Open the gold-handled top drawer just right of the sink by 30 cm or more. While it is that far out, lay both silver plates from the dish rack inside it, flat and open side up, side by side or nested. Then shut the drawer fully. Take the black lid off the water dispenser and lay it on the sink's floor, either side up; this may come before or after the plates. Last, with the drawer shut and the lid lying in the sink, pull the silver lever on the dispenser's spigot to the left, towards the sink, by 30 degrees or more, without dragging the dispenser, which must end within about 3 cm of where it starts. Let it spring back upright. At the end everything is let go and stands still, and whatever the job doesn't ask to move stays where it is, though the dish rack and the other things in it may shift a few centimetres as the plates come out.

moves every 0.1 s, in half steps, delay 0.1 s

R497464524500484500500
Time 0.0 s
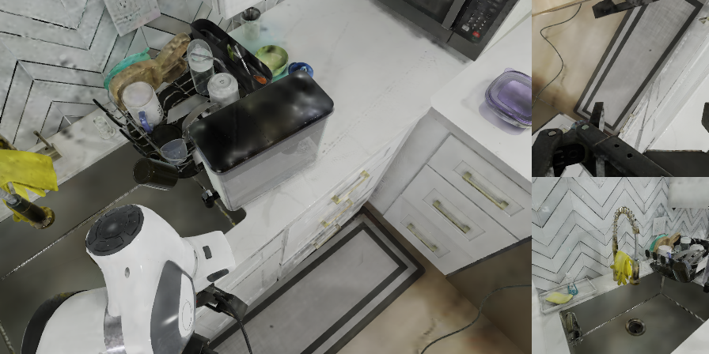C563 R477676271522597489410524537088e473586162

R494426546500470502500
R494392568500456502500
R492372578500450504500
R492370582498448504500
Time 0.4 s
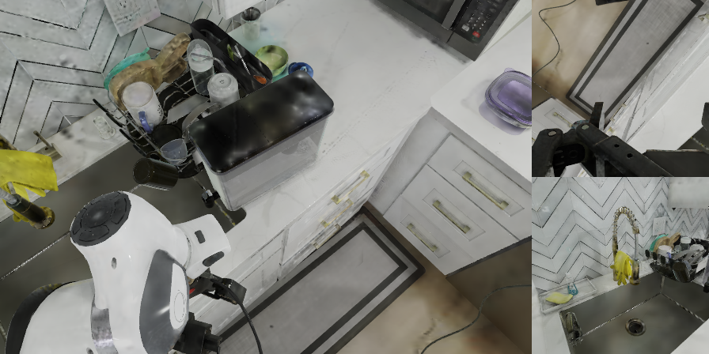C563 R476667277523597494406524524088e474585163

R491374586496448503500
R488386595496448503500
R487396607494446503500
R488420609494452503500
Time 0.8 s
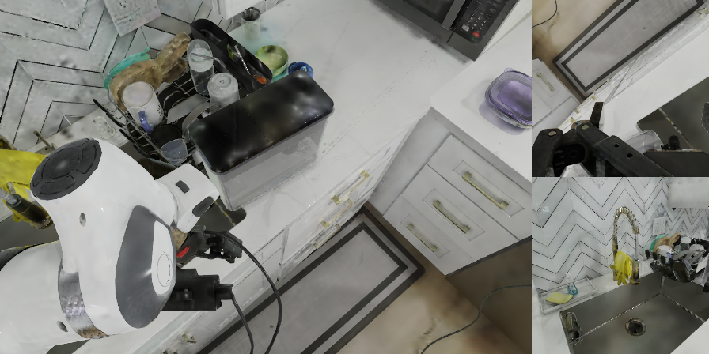C563 R475649289522598501402522499088e476583169

R488440609494458501500
R489454607494462501500
R489468605494466501500
R487476605494468501500
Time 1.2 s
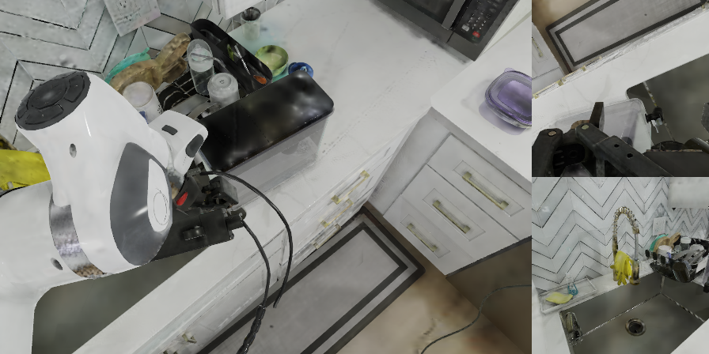C563 R473640304520598506405521479088e478581182

R489482607496470501500
R488488609496472501500
R488490611496472501500
R489494605498474500500
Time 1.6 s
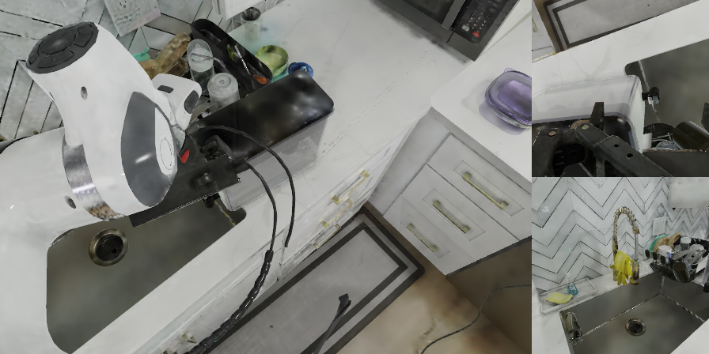C563 R471638318518598507409520465088e480582195

R490494583498480500500
R491494571498482500500
R490492563500484500500
R491490555500486500500
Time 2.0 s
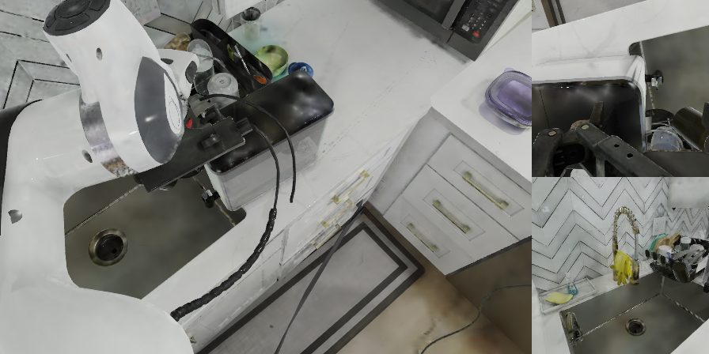C563 R470639330517598509412519456088e481583206

R492490549500488500500
R495492542498490498500
R496492536498490498500
R496492530498492498500
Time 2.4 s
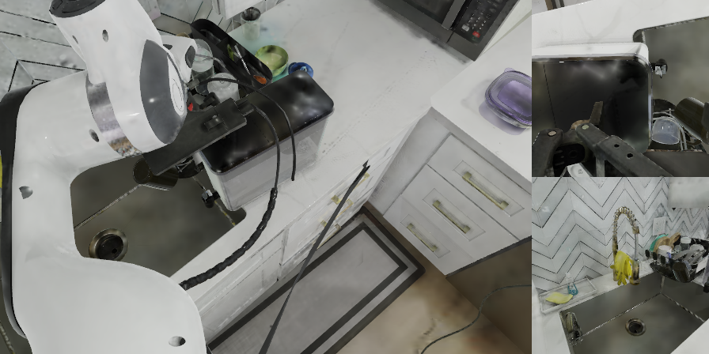C563 R470638337516598510415519451088e482585213

R495492526498492498500
R497492524498492498500
R497492524498494498500
R498494518
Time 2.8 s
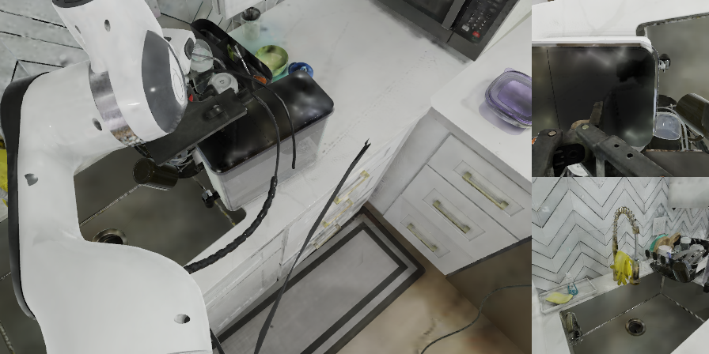C563 R469638340516598510416519449088e482586216

R499494512
R497494506
R498492504
R500492502
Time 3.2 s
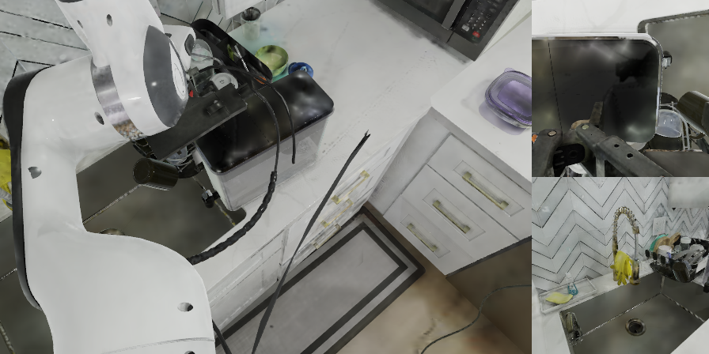C563 R469638341516598510416519449088e482587218

R500494502
hold
hold
hold
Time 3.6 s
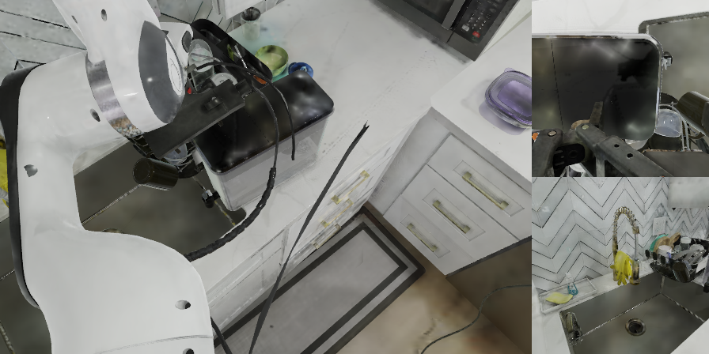C563 R469637342516598510417519448088e482587218

hold
hold
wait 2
R505518505505498495500
R511538509510498487500
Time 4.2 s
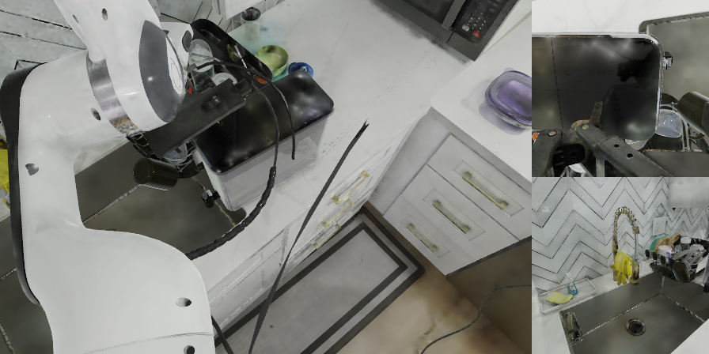C563 R469638342517598510417519448088e482587219

R516556516512498483500
R516570516515500480500
R517566512514502484500
R515560508514502488500
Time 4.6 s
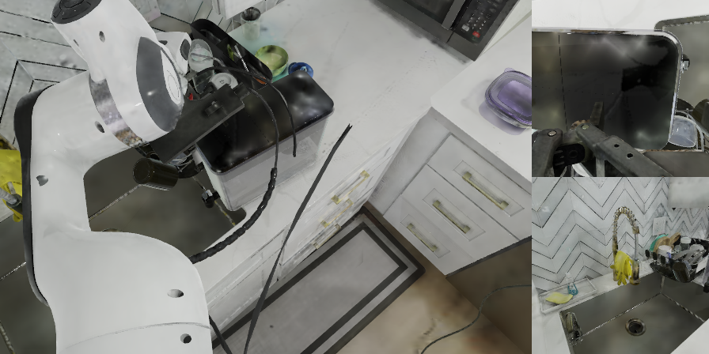C563 R471644345525596514420528447088e482587219

R514548502511502493500
R514538500508502497500
R522524503508504499500
R533512508506504501500
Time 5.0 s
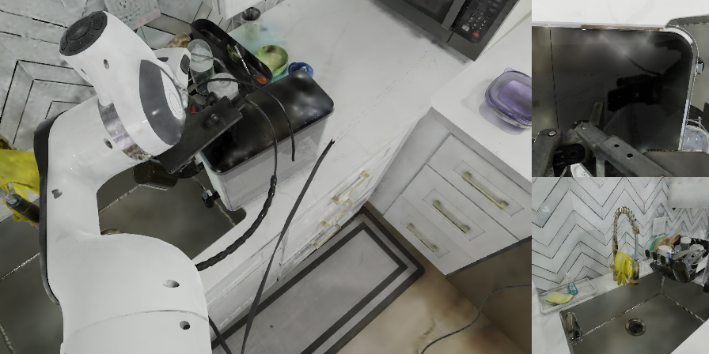C563 R473652347529594516422533446088e482587219

R542506515506504501500
R546504520506504501500
R534504518506502501500
R522504515
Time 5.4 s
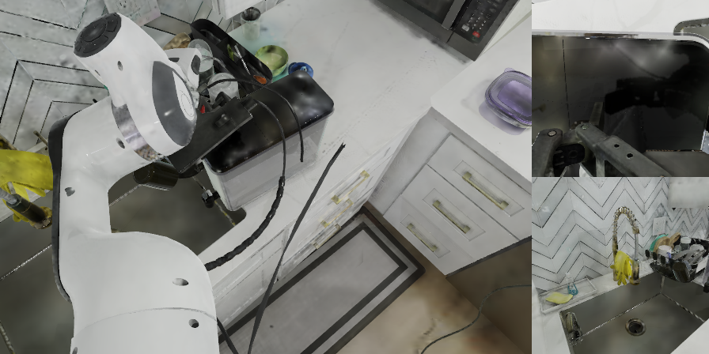C563 R477652348529594516421534448088e482587219

R520492515
R520480515
R521466513
R519454512
R519446512508500497500
R519438512511500493500
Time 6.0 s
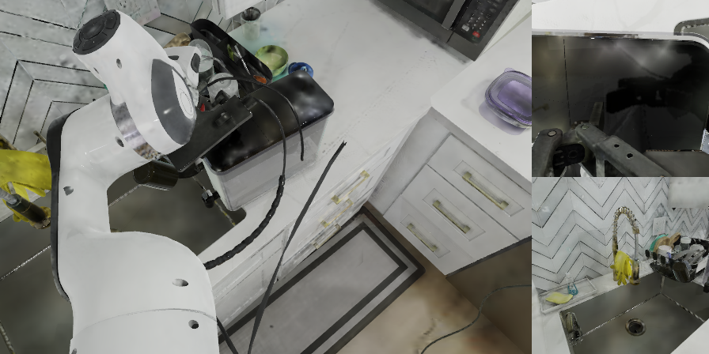C563 R477650348529594517421534448088e482587219

R521444513519500480500
R523452507524502467500
R524462505532502458500
R526472501534504454500
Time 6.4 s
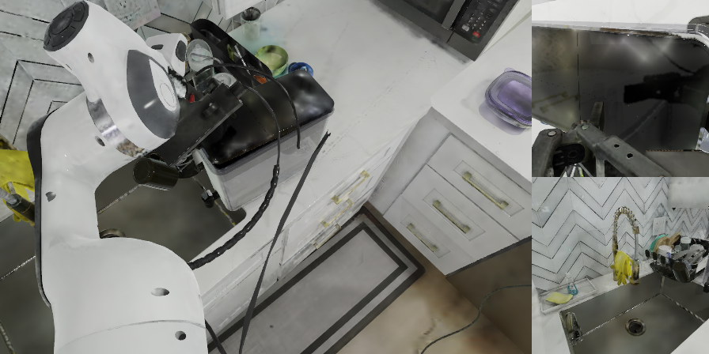C563 R476643349538590523426544450088e481587217

R528482500536502454500
R530486500538502454500
R532488500538500454500
R532488500538500454500
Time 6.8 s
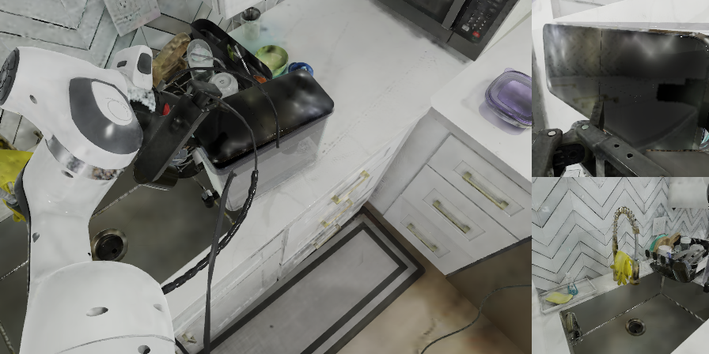C563 R476639350558574535439568458088e479586214

R519494490528500467460
R500498480521498480460
R489498472513498492460
R486494468511500495460
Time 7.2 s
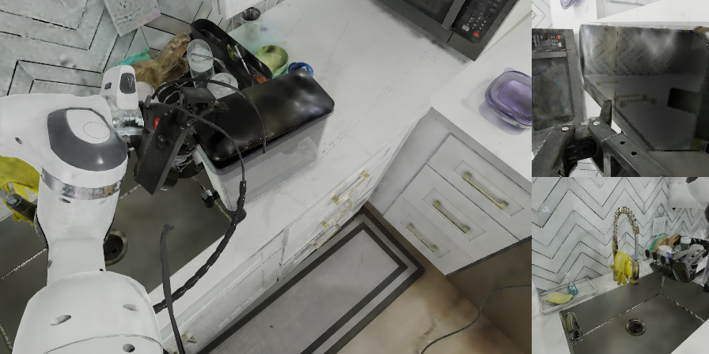C563 R477639351569558543453582467070e478585213

R486496466508500497460
R484500464506500499460
R492502467504502499460
R498502471504502499464
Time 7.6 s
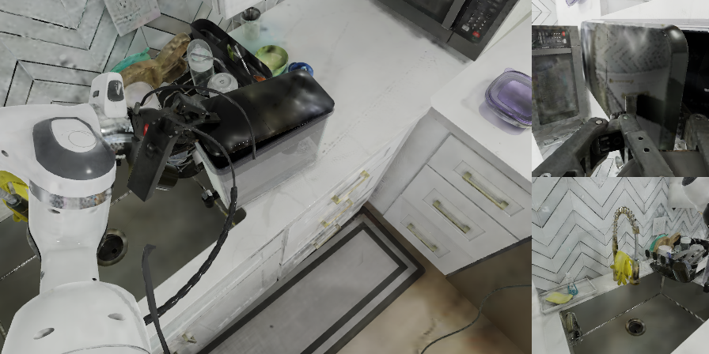C563 R473638349570555545454583469030e477585211

R510476481504502500470
R520454488502502500470
R529432494502502500471
R536418500
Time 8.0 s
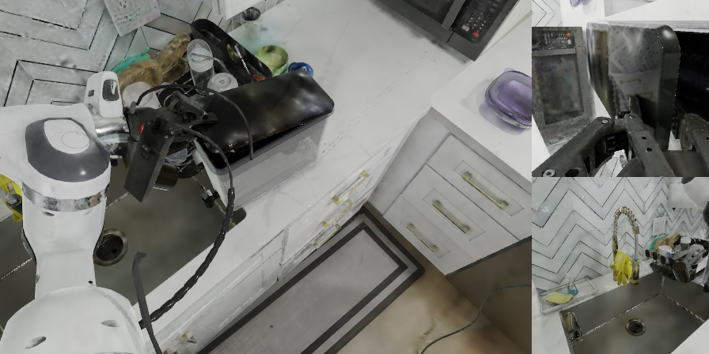C563 R474634349571554546455584470028e477585210

R543406507498500502473
R549400514498500504474
R537392509497500506476
R524390503495500505478
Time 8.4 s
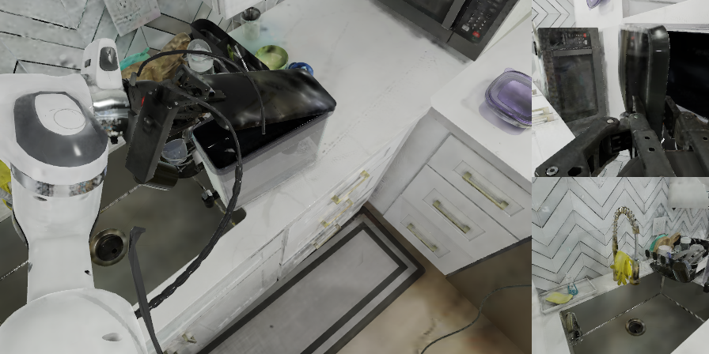C563 R481617352572552546456585472021e478584209

R510424497495500505479
R500458496497500506479
R496490498497500506479
R496506500
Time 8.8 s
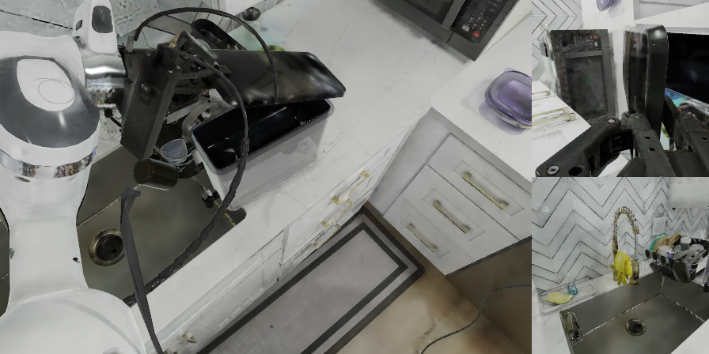C563 R483606351572552546456585472020e478584209

R496510500
R494508499
R496504498
hold
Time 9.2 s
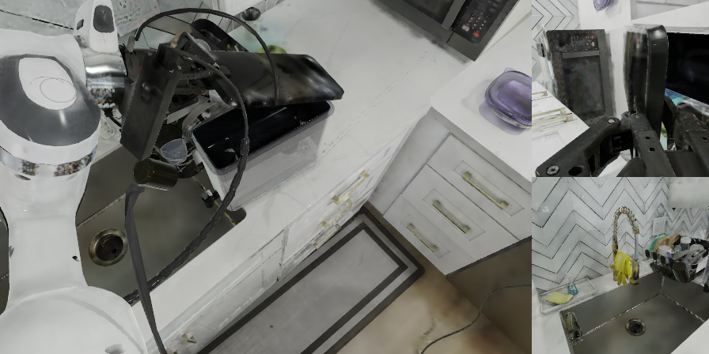C563 R482607352571554545455584471020e478584210

hold
hold
hold
hold
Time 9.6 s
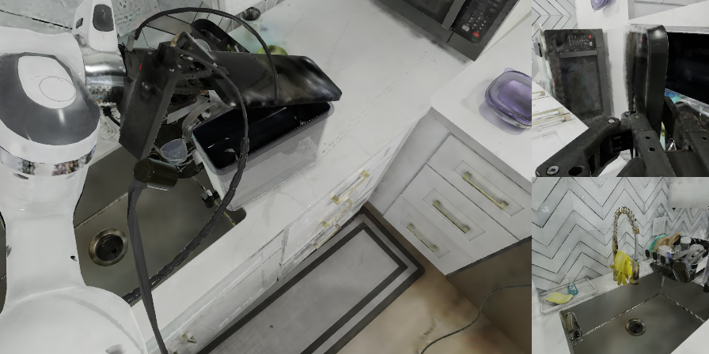C563 R482607351570555545454584471020e478584210

hold
R478498481
R452498464
R430496449
R437494452
R436492446
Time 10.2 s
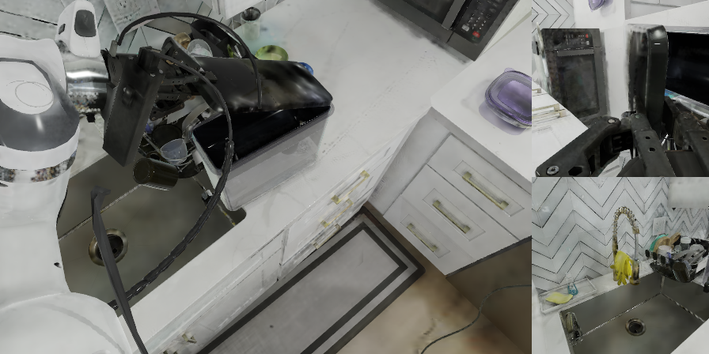C563 R474607347570555545454583469020e477584209

R437494442
R433496437
R444498447
R442498444504504500490
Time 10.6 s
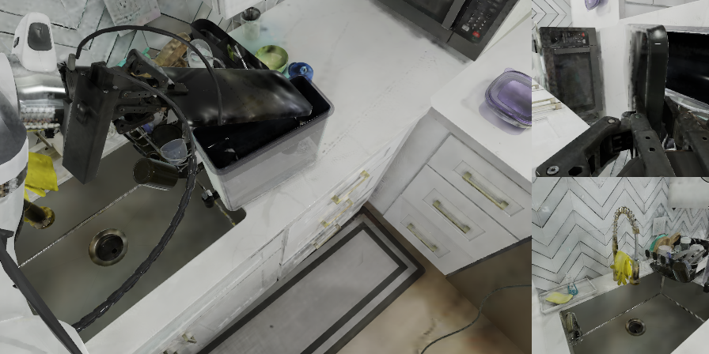C563 R465606341570556545454583468020e475584207

R441498442
R433498437
R444496449504504502490
R442494448506504503490
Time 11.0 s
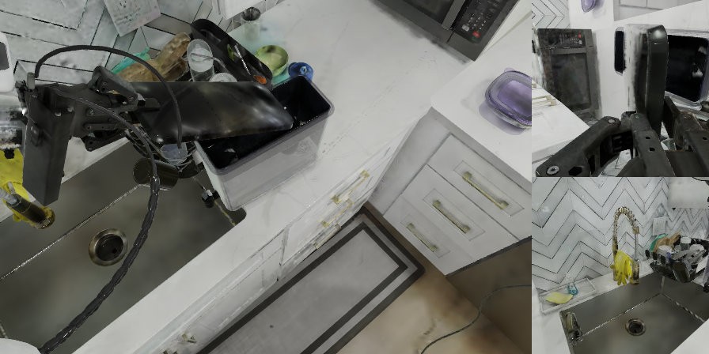C563 R454607332570556544454583468020e473584205

R440492448506504503490
R432492445506504503490
R441494454504504502490
R437496454504504502490
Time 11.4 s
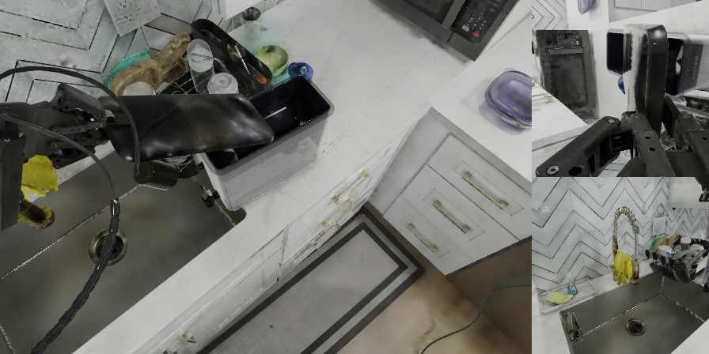C563 R446606326570556544454583468020e472584204

R433498455504504502490
R425500454504504502490
R436500466506504503490
R434498466506504503490
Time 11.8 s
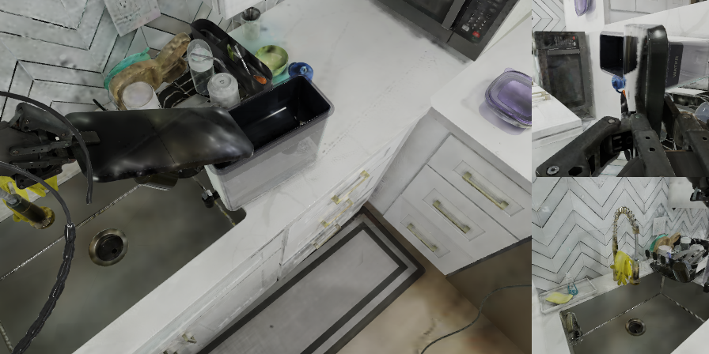C563 R436605317570556544454582467020e470584204

R432496463506504503490
R425494458506504501490
R435494470506504501490
R433492469508504501490
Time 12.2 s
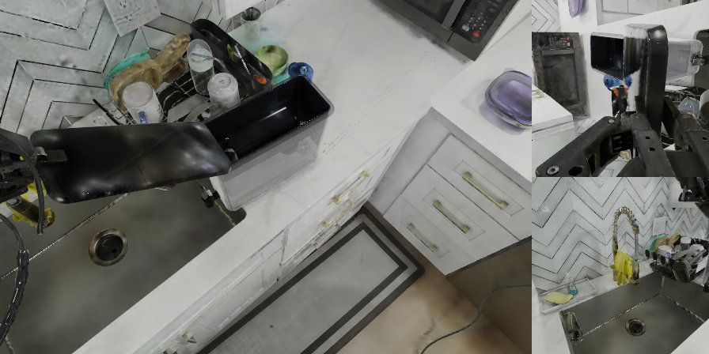C563 R425605309569558543453582467020e467585206

R429492469508504501490
R422492462508504501490
R433494469508504501490
R429496469506504501490
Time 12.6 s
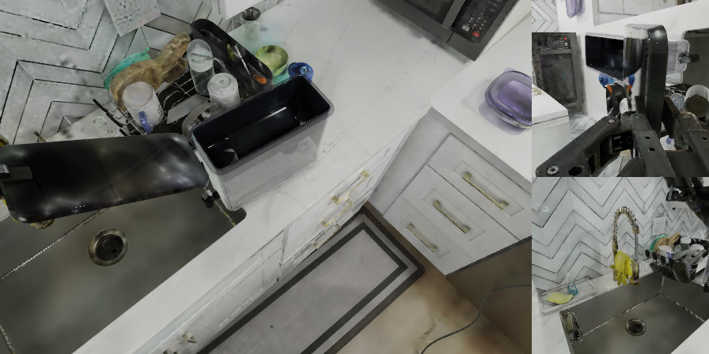C563 R417604303569558543453581467020e463587209

R428496467506506501490
R420498462506506501490
R429500471508504503490
R427514469505504505490
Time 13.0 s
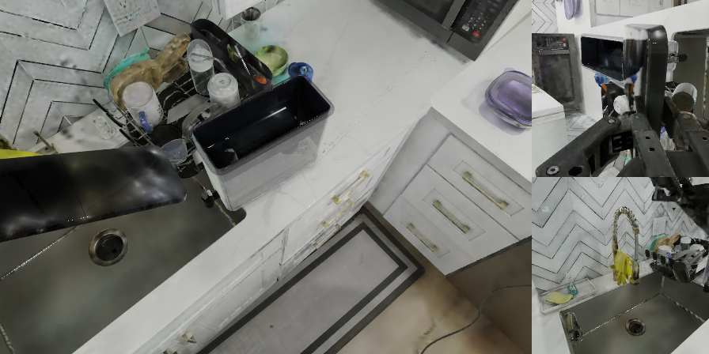C563 R408604296570558542453581466020e457590212

R427524469505506507490
R422530462505506507490
R435526472505506505490
R442544477503504506490
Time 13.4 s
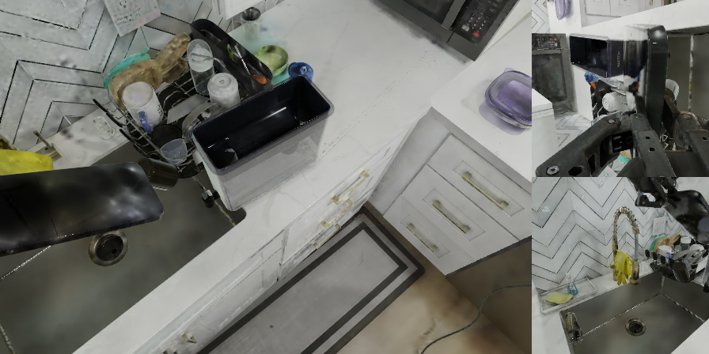C563 R397608289568560541451580465020e450594215

R450560482503504510490
R454576482500506512490
R464564485502504512490
R472572495502502512490
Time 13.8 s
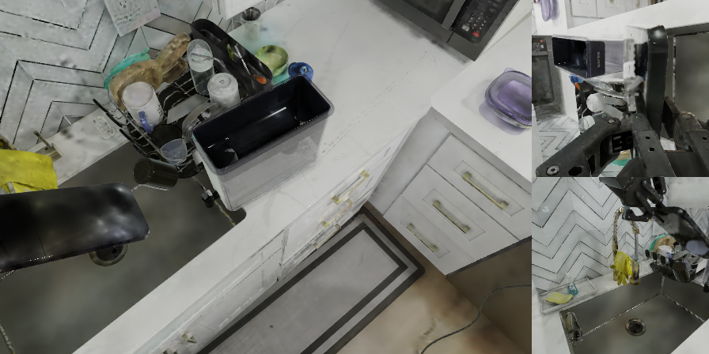C563 R391616286567564538447577464020e447596216

R482580502502502514490
R491592505502502514490
R501574506505502511490
R509576505505502509490
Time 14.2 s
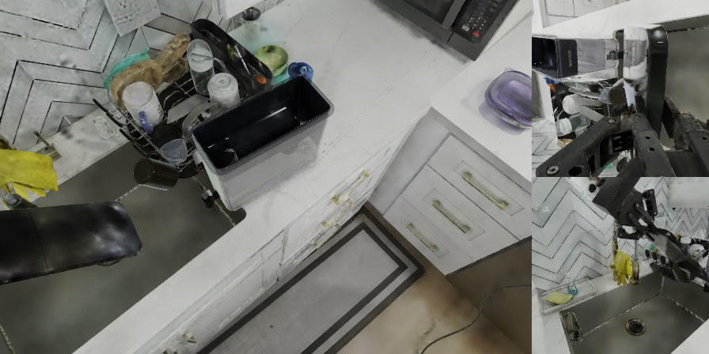C563 R387628286562570535442571460020e449596218

R512578501505502511490
R512588500504502513490
R514570500507502509490
R518574500507502509490
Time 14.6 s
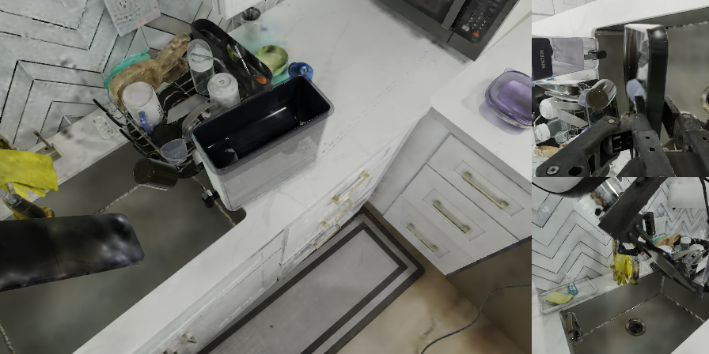C563 R386642287558575532437566458020e453595219

R518580500505502509490
R518590500504502513490
R520574500505502509490
R526576505505502509490
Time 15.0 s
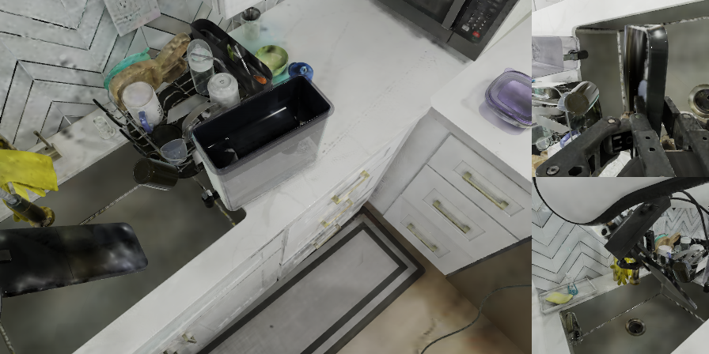C563 R386652288554579530435562456020e456593219

R527578507505502507490
R529588510505504509490
R527572507507504507490
R533574512507504505490
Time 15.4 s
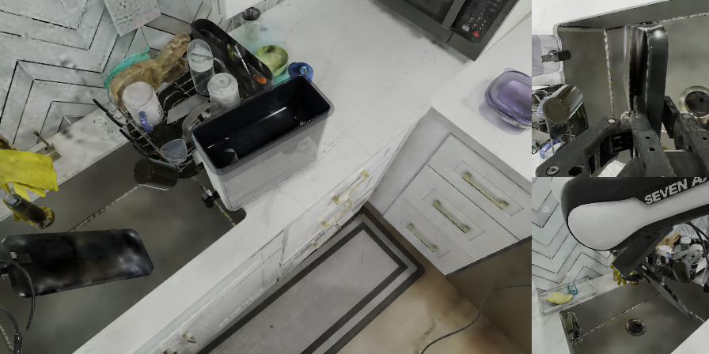C563 R388664289551581528432558455020e459592219

R536574519507504505490
R539580523507504505490
R538566519508504503490
R541566523508504501490
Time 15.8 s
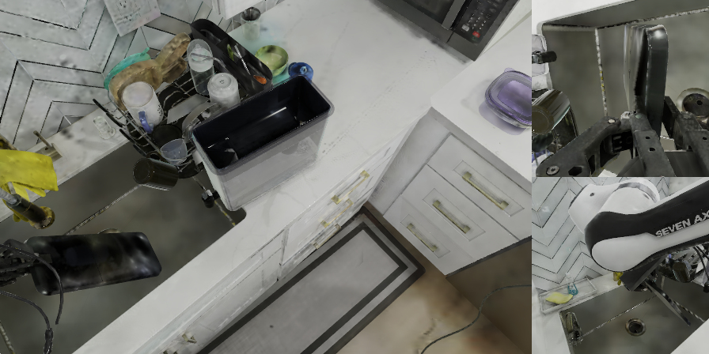C563 R390675292550582527431557455020e460592220

R543568528510502499490
R544578536510502499490
R538566533510500499490
R538570535510500497490
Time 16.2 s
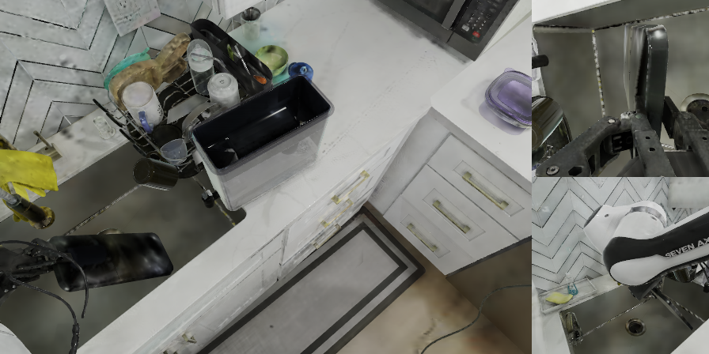C563 R395685296550582527431556455020e461593222

R537574539510500497490
R541580543512500498490
R534568536510500497490
R536572537510500497490
